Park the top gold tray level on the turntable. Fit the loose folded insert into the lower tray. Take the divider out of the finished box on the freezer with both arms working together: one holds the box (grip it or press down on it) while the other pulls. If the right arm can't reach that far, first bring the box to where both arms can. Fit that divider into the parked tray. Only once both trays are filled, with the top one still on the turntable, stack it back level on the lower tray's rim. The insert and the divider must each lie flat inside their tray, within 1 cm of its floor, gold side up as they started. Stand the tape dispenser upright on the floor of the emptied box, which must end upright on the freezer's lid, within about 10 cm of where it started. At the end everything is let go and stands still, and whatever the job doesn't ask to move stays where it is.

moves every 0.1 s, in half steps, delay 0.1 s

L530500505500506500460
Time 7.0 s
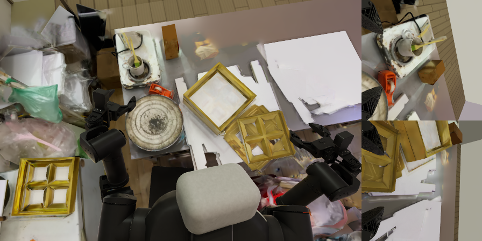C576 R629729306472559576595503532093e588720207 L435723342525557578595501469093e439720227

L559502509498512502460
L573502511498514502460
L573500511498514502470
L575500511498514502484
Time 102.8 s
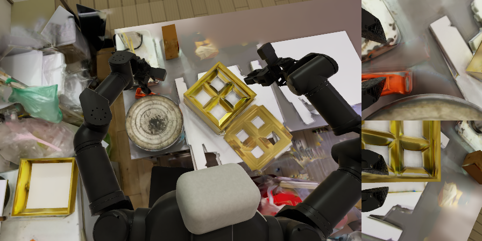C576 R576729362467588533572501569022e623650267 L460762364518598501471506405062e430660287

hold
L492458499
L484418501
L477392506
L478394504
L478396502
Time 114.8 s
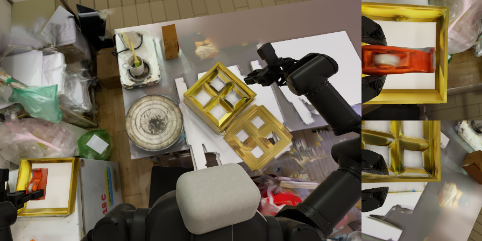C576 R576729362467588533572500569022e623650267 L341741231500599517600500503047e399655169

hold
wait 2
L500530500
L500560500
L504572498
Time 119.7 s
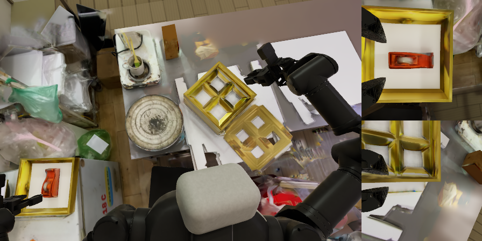C576 R576729362467588533572500569022e623650267 L341738227499599517600500503064e401652166

hold
hold
hold
hold
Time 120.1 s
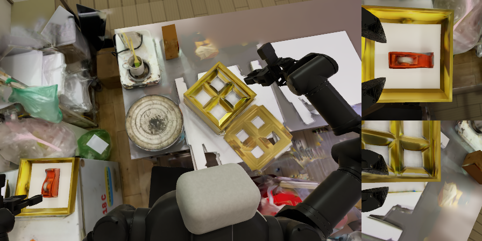C576 R576729362467588533572500569022e623650267 L341738227499599517600500503064e401652166

hold
hold
hold
hold
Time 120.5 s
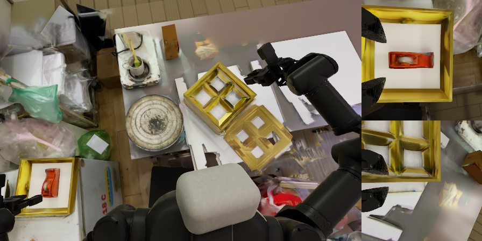C576 R576729362467588533572500569022e623650267 L341738227499599517600500503064e401652166

done
